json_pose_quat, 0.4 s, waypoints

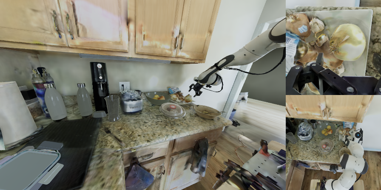R 695 -237 128, 48 -3 -88, -87 6 -48, 88. Camera 83 654 392, 87 -38 -31, -38 -92 4
{"arm": {"position": [0.695, -0.237, 0.128], "rotation": [0.172, -0.661, 0.708, -0.179], "gripper": 0.088}}

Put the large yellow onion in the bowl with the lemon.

{"arm": {"position": [0.722, -0.243, 0.064], "rotation": [0.168, -0.660, 0.709, -0.184]}}
